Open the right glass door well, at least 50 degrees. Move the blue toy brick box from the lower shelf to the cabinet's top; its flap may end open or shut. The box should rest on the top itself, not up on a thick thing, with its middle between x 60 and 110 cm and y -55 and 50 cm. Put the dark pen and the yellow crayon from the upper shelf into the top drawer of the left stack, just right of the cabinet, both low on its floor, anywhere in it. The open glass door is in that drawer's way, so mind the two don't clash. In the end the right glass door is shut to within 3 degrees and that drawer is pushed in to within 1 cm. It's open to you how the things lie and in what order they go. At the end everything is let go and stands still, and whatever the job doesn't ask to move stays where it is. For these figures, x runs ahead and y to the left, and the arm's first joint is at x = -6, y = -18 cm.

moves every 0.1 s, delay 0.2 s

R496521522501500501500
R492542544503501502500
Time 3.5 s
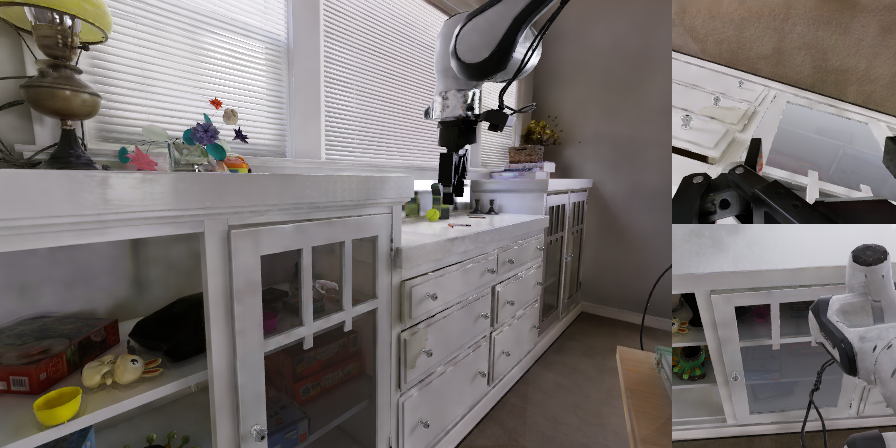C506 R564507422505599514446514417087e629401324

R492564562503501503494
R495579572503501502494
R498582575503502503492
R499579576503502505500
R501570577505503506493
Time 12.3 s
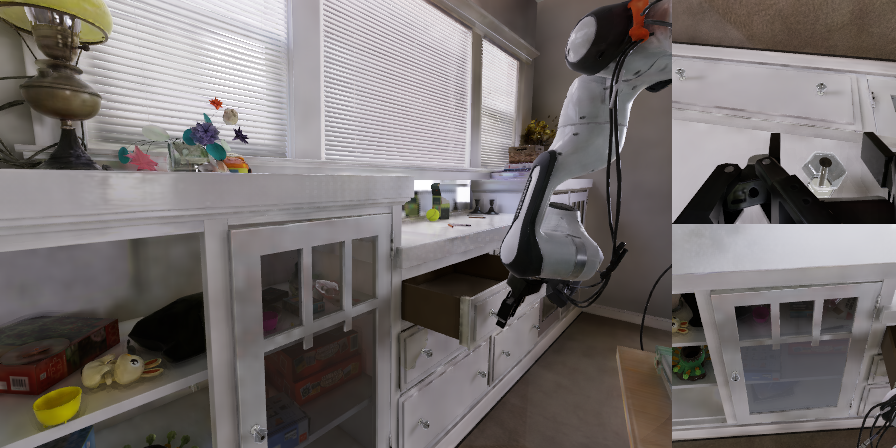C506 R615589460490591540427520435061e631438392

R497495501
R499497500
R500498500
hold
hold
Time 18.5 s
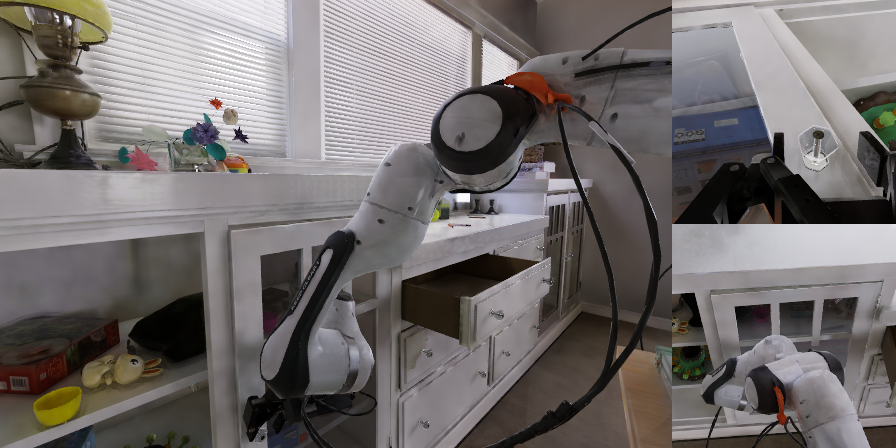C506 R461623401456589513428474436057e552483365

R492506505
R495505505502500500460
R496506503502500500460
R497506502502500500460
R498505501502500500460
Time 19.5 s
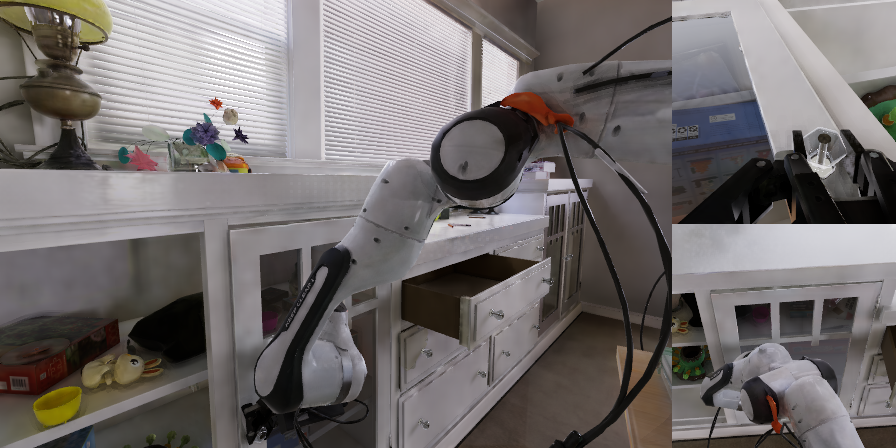C506 R458626404456588516427475436031e551490362

R501502497
R501502497
R501502497
R504502494500498500490
R507502490
R515502483500495500490
R523502475500492500490
R535502466499488500490
R545502458498485498490
R554502452498483497490
R561502450497481497490
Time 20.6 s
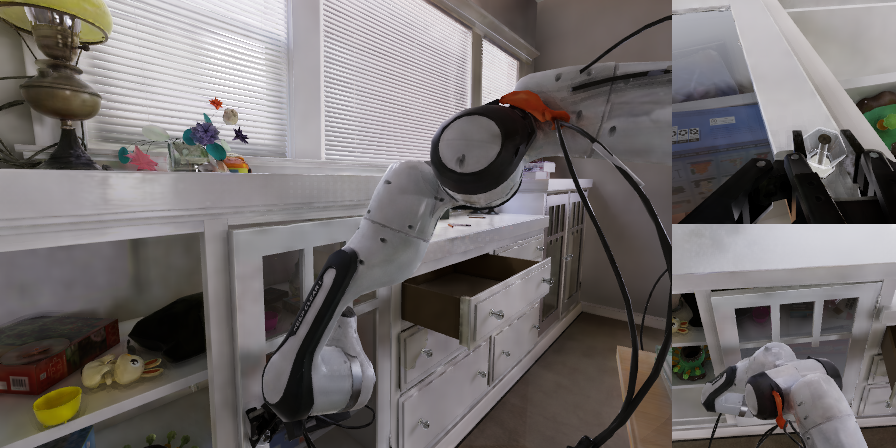C506 R461626401453587516431475433031e553489365

R566502450498481497490
R569502451497480496490
R571502454498481496490
R572501456498481496490
R570501461498482497490
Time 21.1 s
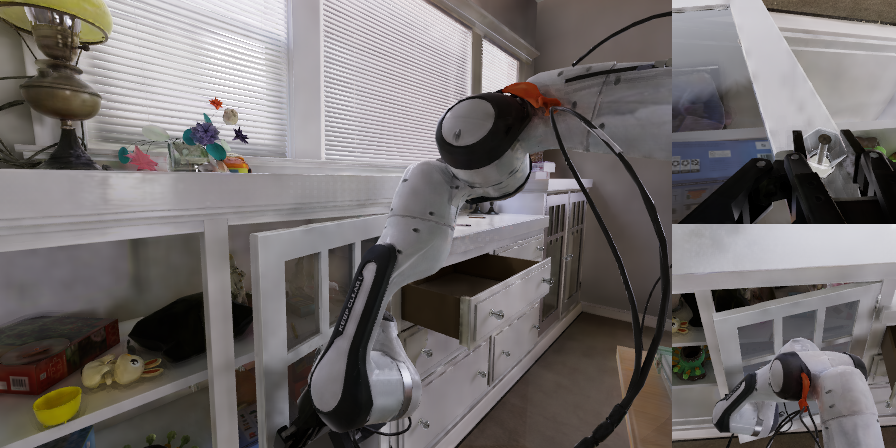C506 R476626388451587507444475421031e561483377

R568501465498483497490
R560501471498486497490
R552501476498488497490
R541501482498491497490
R533501486498493497490
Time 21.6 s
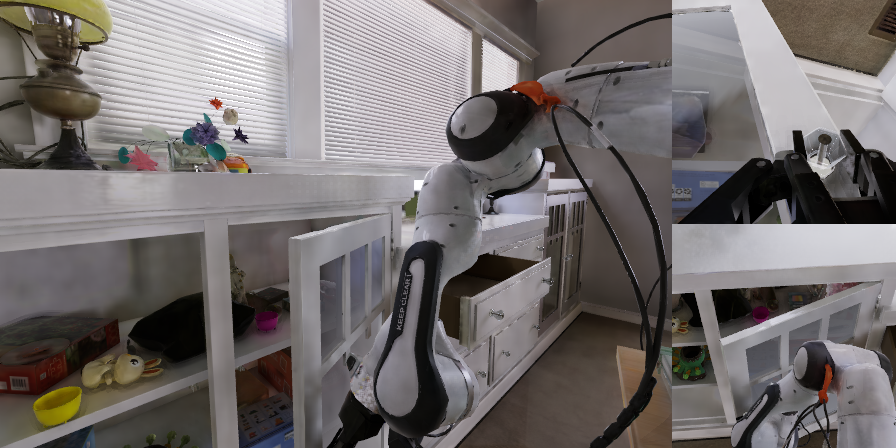C506 R495626378451587498459475412031e569480386

R525501489498496497490
R520501491499497498490
R517501492499498498490
R516501492499498498490
R516501493499498498490
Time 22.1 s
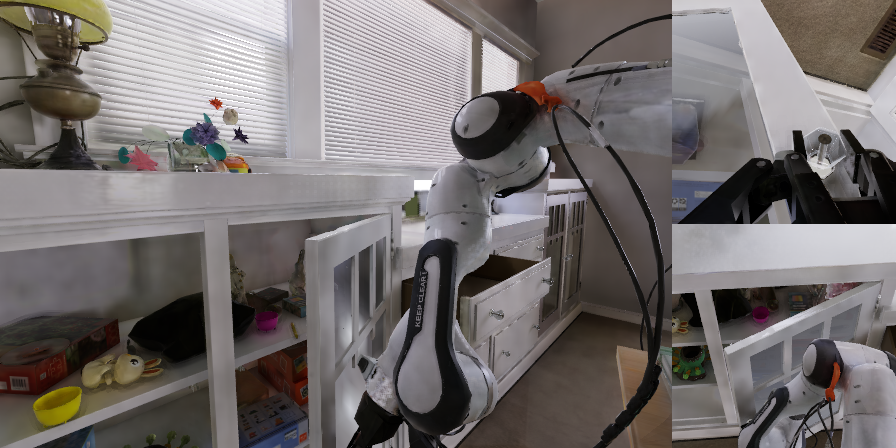C506 R500626375452588495464476410031e573480388

R516501493499498498490
R516501492499498498490
R516501492499498498490
R516501492499498498490
R516501493499498498490
R516501492499498498490
R516501492499498498490
R516501493499498498490
R516501493499498498526
R516501493499498498526
R516501492499498498526
R512497496499498499519
R504491501500499500510
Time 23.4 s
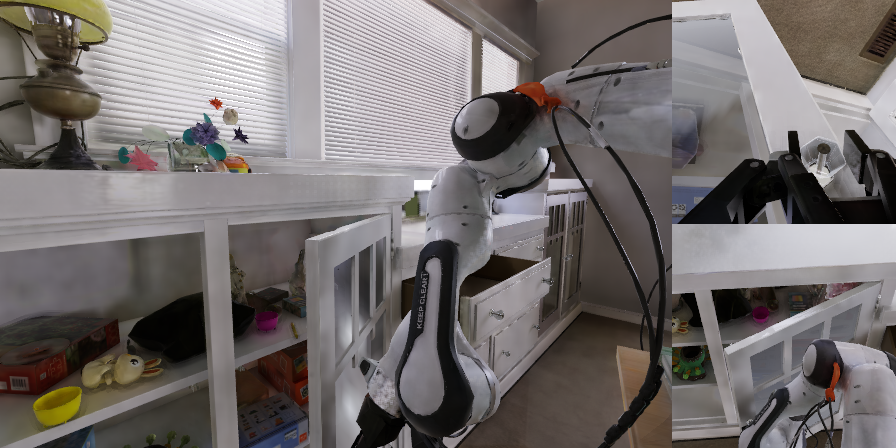C506 R502628374454588494464475410042e573480388

R499489505
R497488505
R497489503
R497492501
R498495499
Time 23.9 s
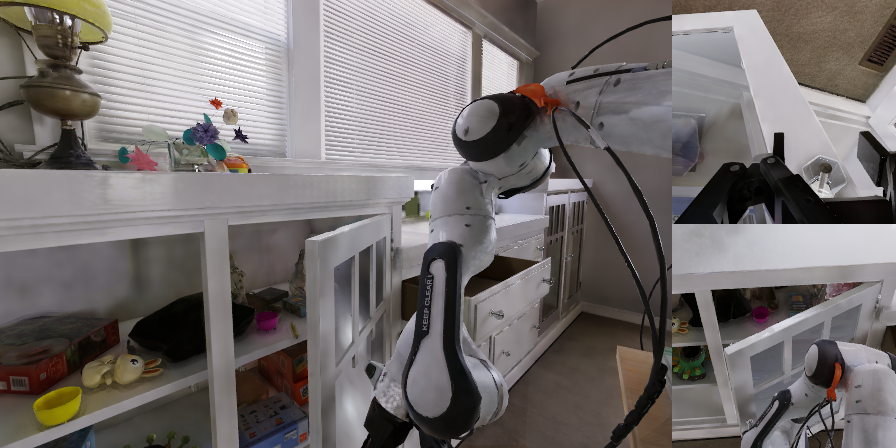C506 R505628374455589494464475410057e574480389

R499499498
R500501498
R500502499
R509485501
R518467503
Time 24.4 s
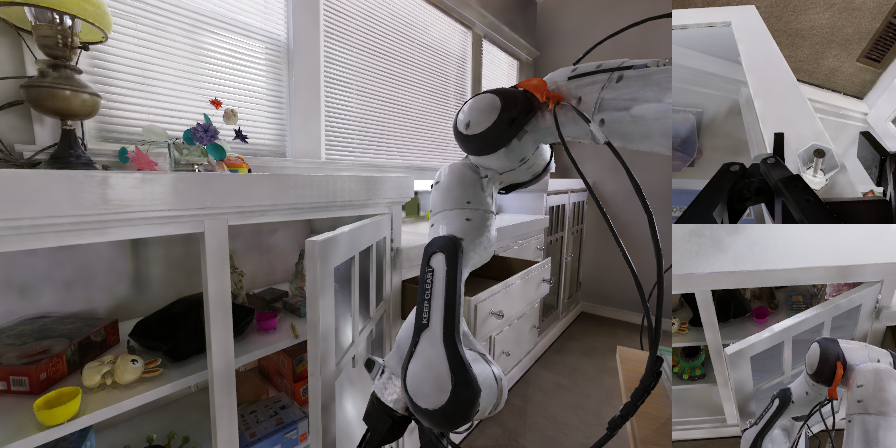C506 R504626373454589494465475410057e574477389

R523437510501501497492
R524411516502501494492
R524394519503501491486
R526386518502503487491
R528383518502504486485
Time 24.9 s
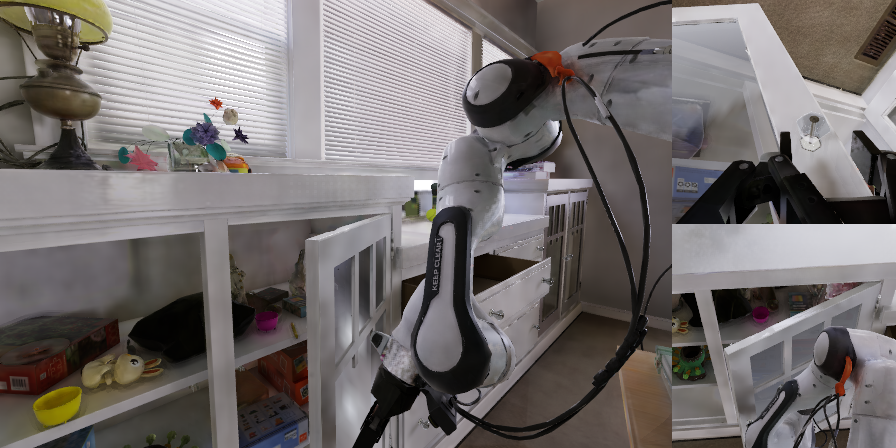C506 R508611377455589494465476409047e579463388

R529382517502505486492
R531383518502505486486
R531385520503505486492
R531386522504506487485
R529388523505506487492
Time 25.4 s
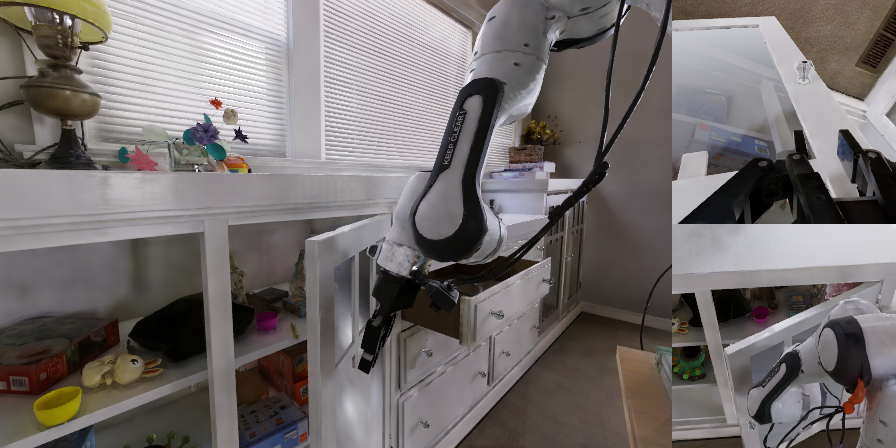C506 R514571384468595495462482409026e592422367

R521390522506504487487
R512391522506503488493
R495390524506502490490
R482390525505502492495
R467405529504503494494
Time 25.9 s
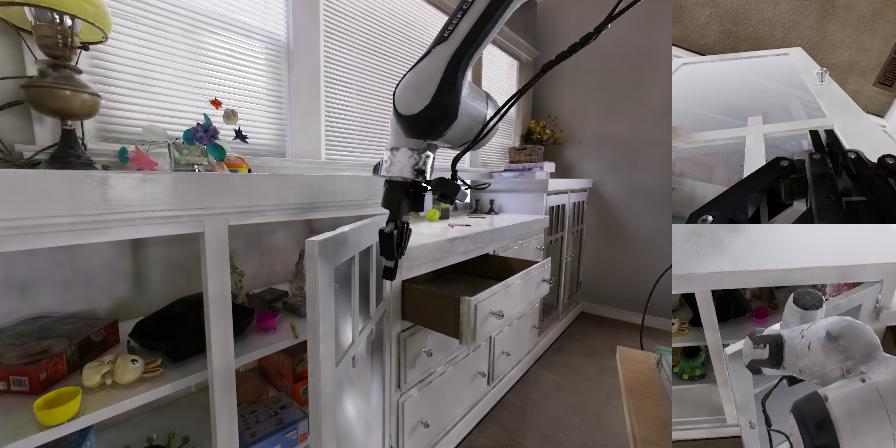C506 R525534392486599499455493411006e606403331

R457420533503504495500
R441448537501503498500
R426471540498503502500
R414488541496503504500
R408497542493503506500
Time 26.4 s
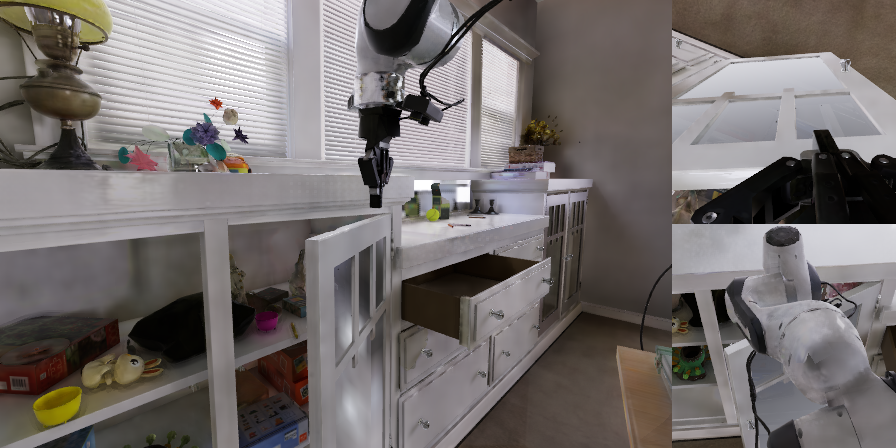C506 R518505402499600508455507411000e606403323

R419511535492503507500
R433524527492504507500
R454539517493504505500
R469546510496504504500
R480540504498503504500
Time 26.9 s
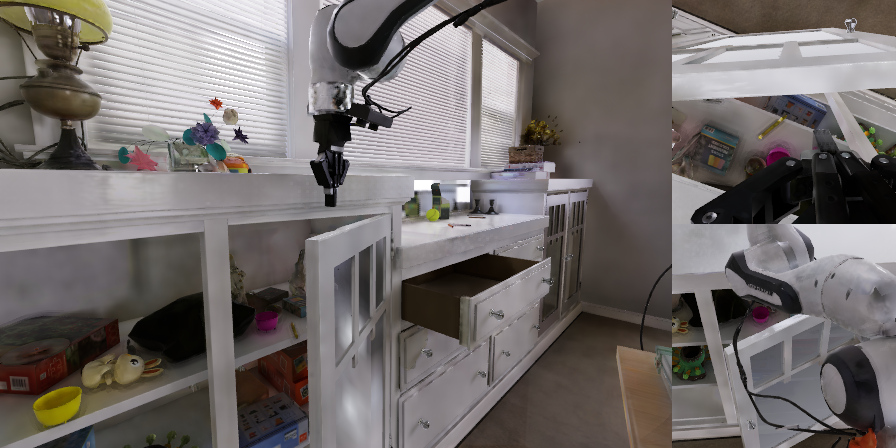C506 R498508413498600506456505410000e603409354

R486532501500503504500
R495517498501503505500
R503506496502504505500
R505499496502504505500
R508494496502504505500
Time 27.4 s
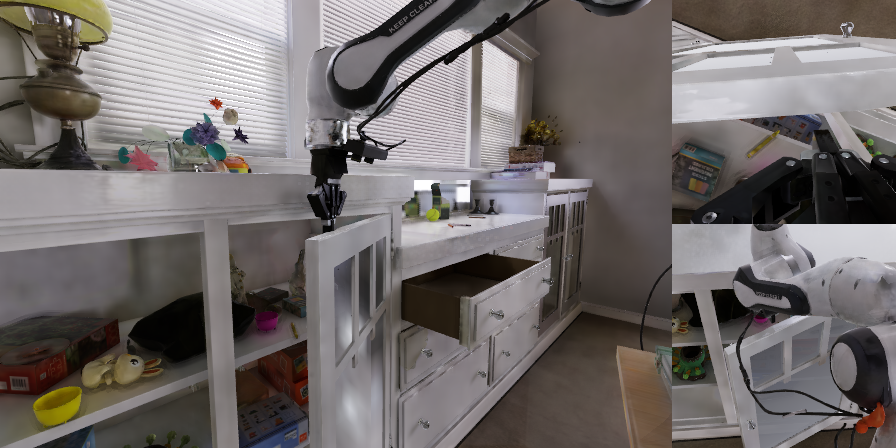C506 R498522413499600502456501410000e600414363

R506491495502504505500
R505490493502504505500
R506491492501504504500
R508491491501504504500
R513492489501505504500
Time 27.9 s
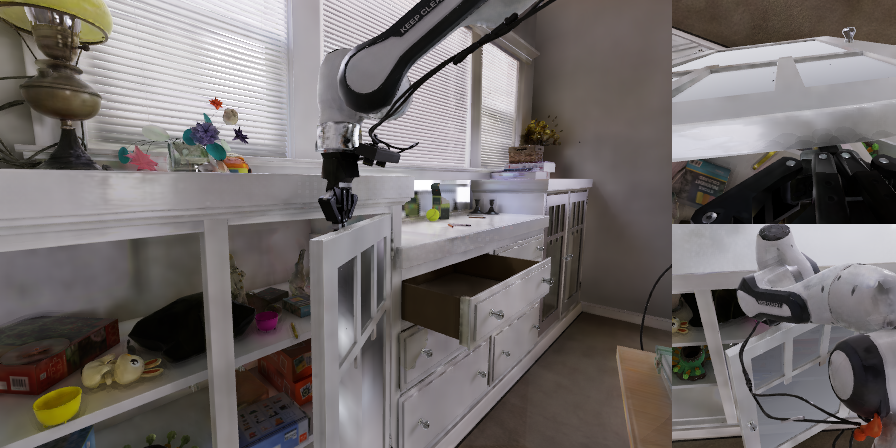C506 R504523411499600502452502412000e603411358

R518491487501506504500
R528491485501508504500
R537491484501509503500
R548491485502510502500
R555491486503511501500
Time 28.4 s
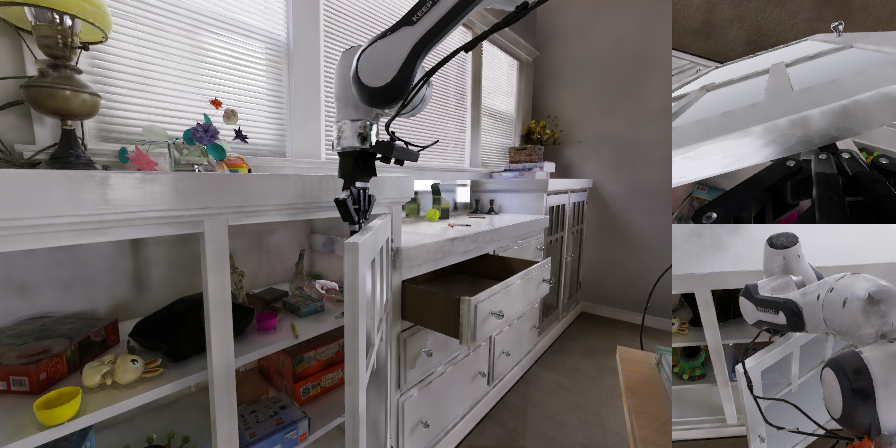C506 R513524406499600499447499416000e605407349

R560490490504512501500
R563489495504512501500
R564488500504512501500
R564487502504512501500
R562487505503512501500
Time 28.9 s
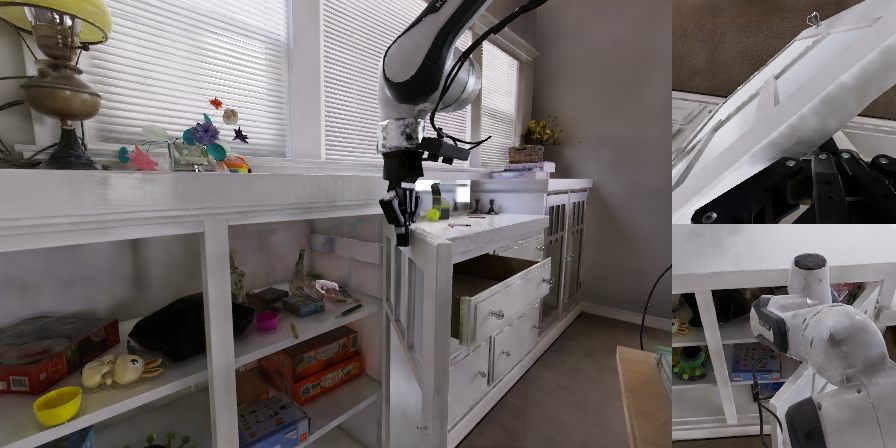C506 R536524400502600496435498424000e607402326

R559487507502511501500
R556487510501511501500
R553488513500511502500
R550488518500511502500
R548489523500510502500
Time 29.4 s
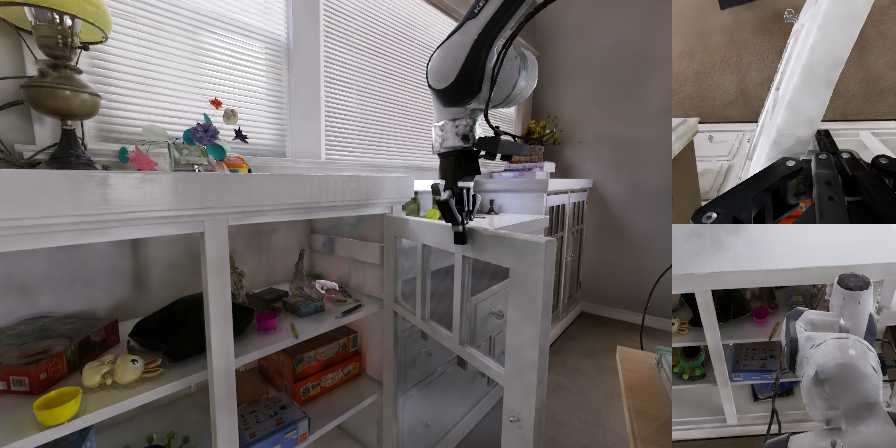C506 R564524402505600496423501436000e610403311

R543490526500509501500
R539490528500508501500
R530491526501506500500
R522491525501505501500
R511493521501503501500
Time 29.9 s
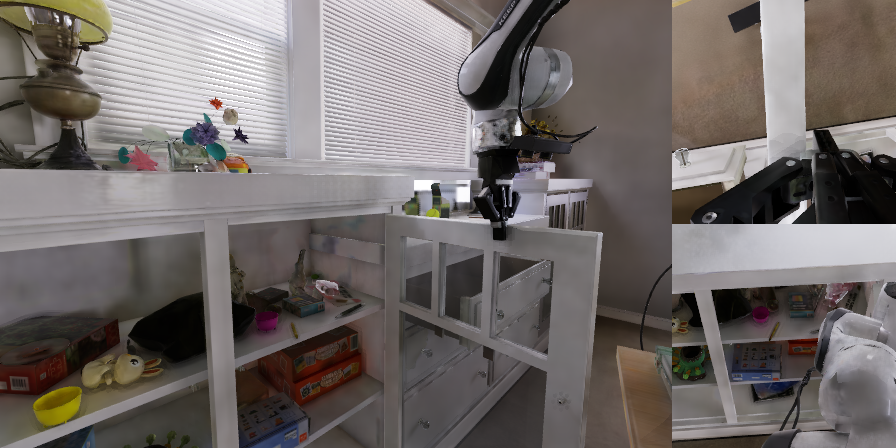C506 R584523408505600493415501447000e611403309

R504493518
R477494512
R453495506501498503500
R426501507505493507514
R406507508509488511506
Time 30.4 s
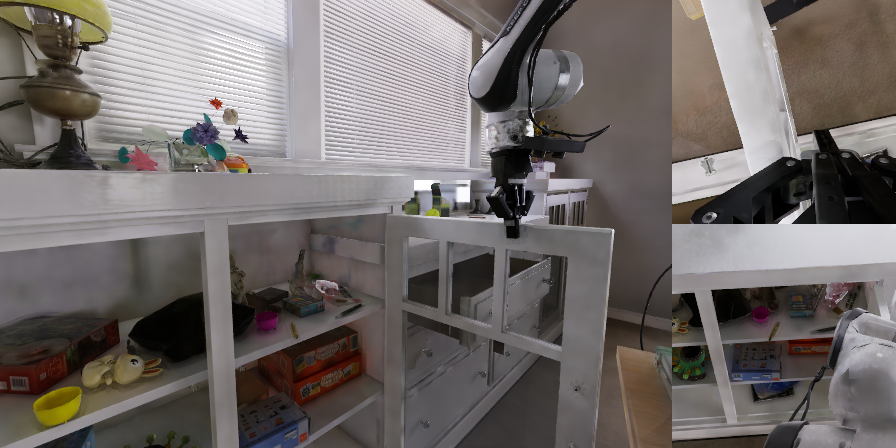C506 R590523410506600493413501451000e611403311

R393514512513484515510
R389519513514482518500
R388523514515480520513
R389526513514479521508
R389527513514478521512
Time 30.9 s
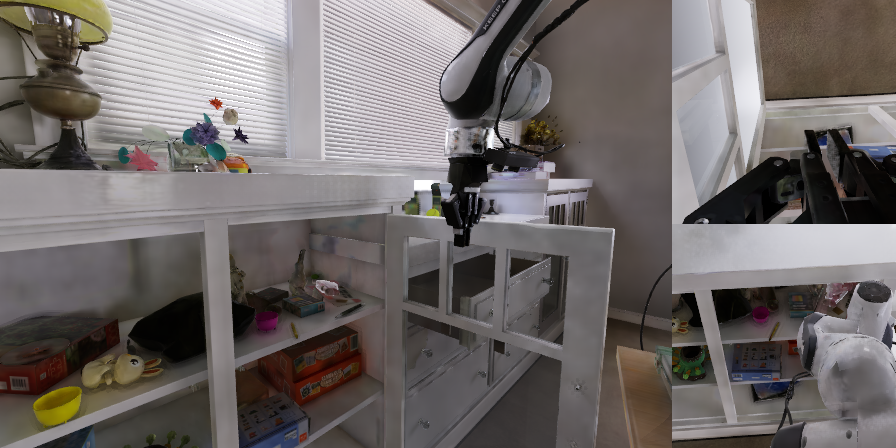C506 R561527411495600505424500435014e611402317

R388527513514478521507
R386526513513477521512
R384526514513477521507
R411519513508484516505
R441514513504491512500
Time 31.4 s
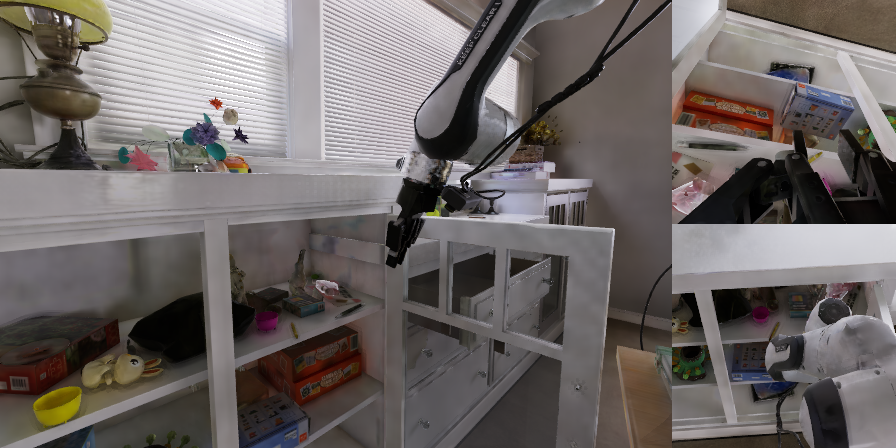C506 R527537412471594520446501416032e607403338

R465506515502497507500
R476498515502499505500
R480494513503500505500
R481493510503500504500
R485496507502500503500
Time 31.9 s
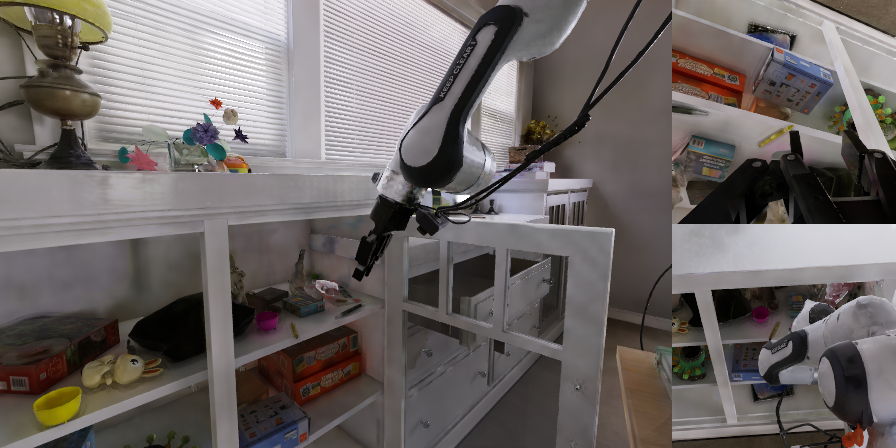C506 R513542413461590519455500410035e602409353

R490500504
R495501503
R499502502
hold
hold
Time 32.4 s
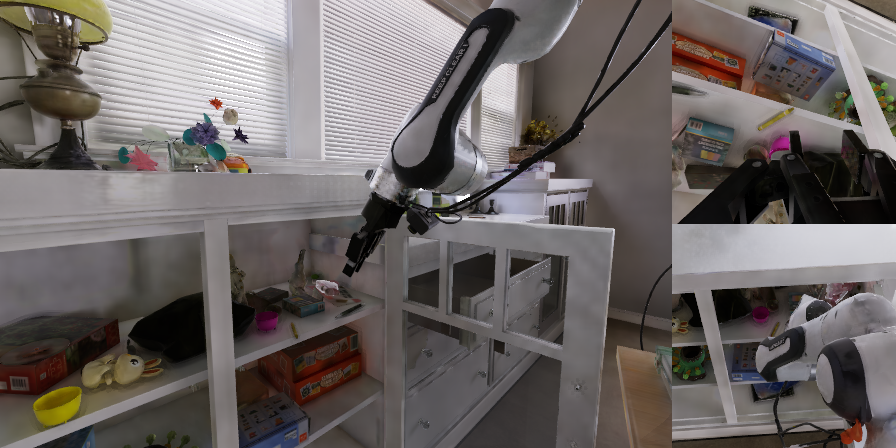C506 R508541415458589521456501410035e601410355

hold
R500498499
R500498499
R501498499
R501498499
R501498499
R501498499
R492507504500507502500
R490509505500508502500
R480519510500514504500
R471529515500519505500
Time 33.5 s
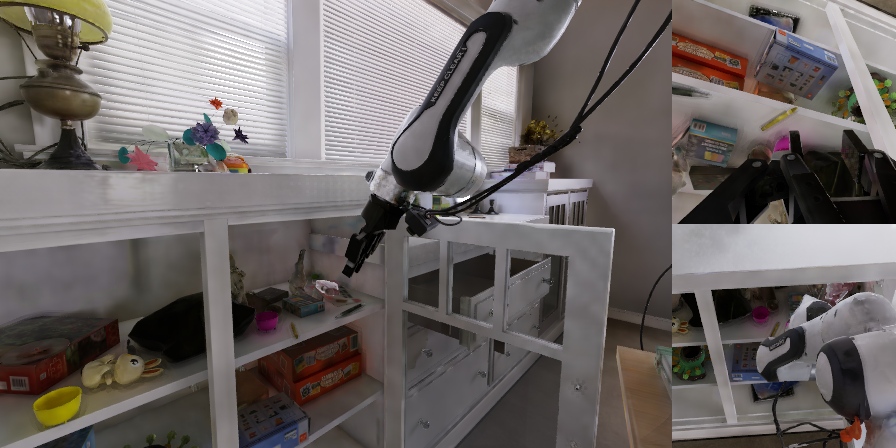C506 R508542416459588522453500412035e599411355

R465537521500523506500
R461543524500525506500
R460546526500526506500
R461547529501527505500
R461547531501527505500
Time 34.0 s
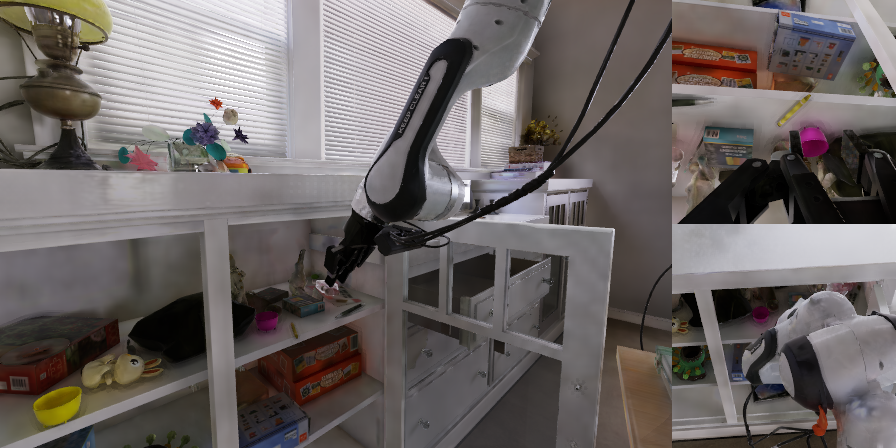C506 R498549420460586532432496427035e583418353

R461546532502527505500
R460546531502527505500
R461547531502527505500
R460548529501526505500
R470538522501518503500
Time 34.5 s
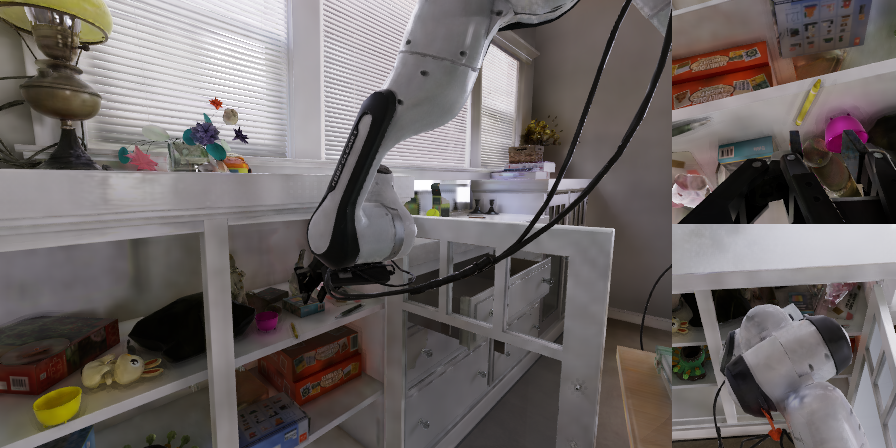C506 R485562429467583545411489455035e560435345

R481528516501510501500
R492520511500505500500
R501515508499503499500
R504511506498502498500
R505511502497501498500
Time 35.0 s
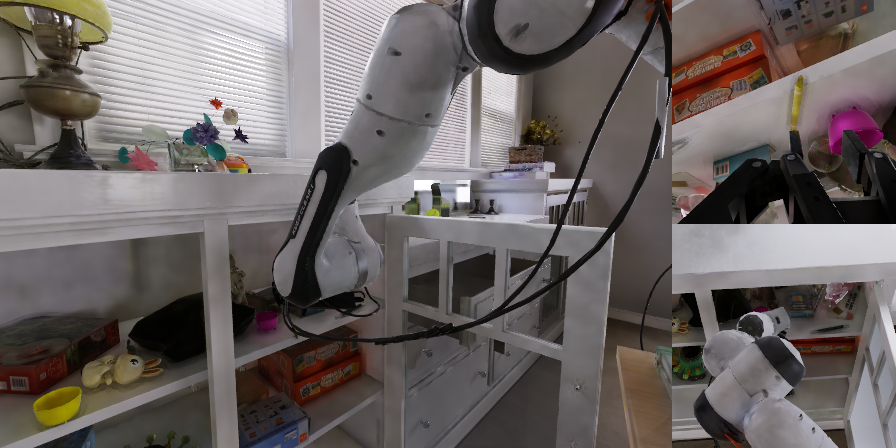C506 R476570434471580553405486471035e548452335

R504510500
R503508499
R502505499
R501503500
hold
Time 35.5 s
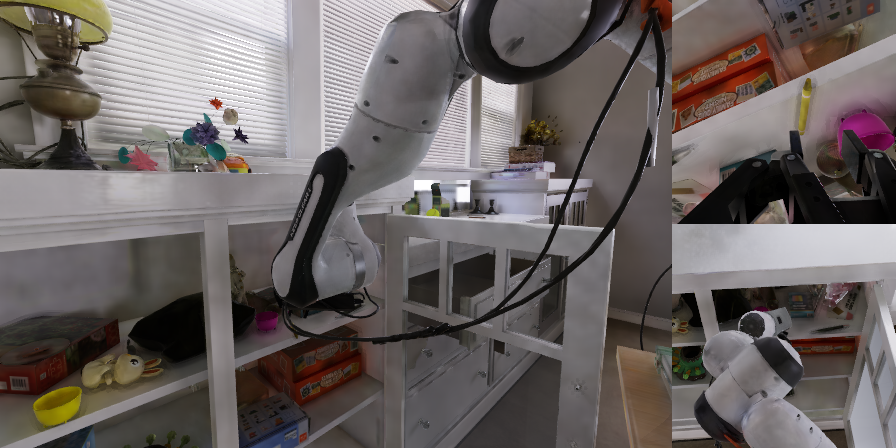C506 R477572435473581552405486473035e547454335

hold
hold
hold
hold
R499500498
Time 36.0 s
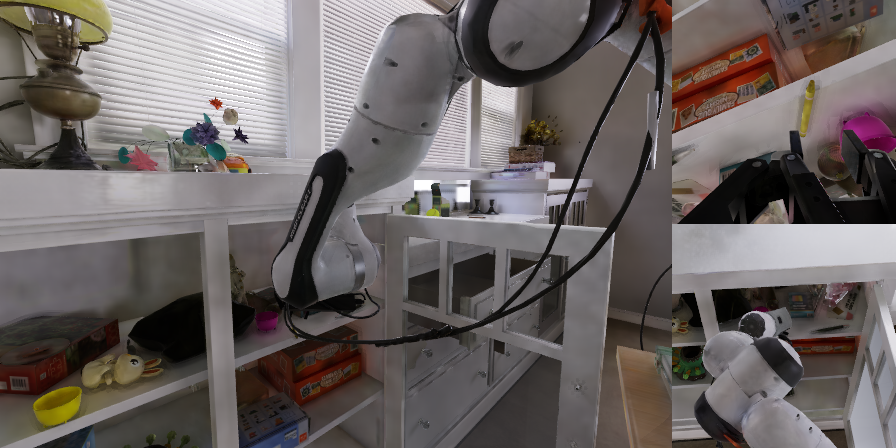C506 R477573436474581552405487472035e547454335

R499500498
R500499498
hold
hold
hold
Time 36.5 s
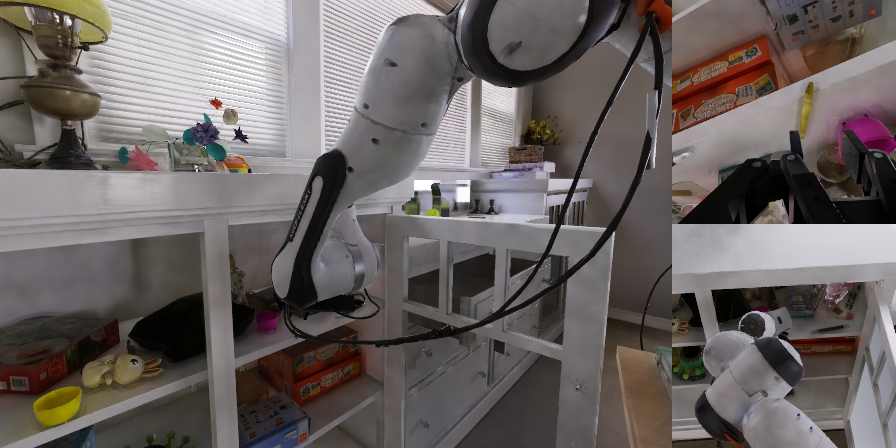C506 R477573435473581552405487472035e547455336

R499505503
R497511506
R495517510500501500495
R494521513501500500495
R493525515502500500494
R492527515
R492525515
R491522514
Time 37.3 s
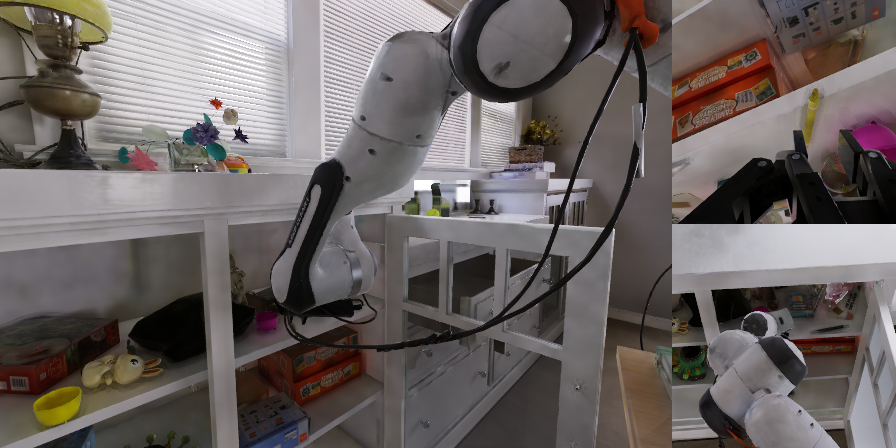C506 R476578438473582551405486473029e547458339

R492516510
R494511507
R495508504
R496506502
R497505502
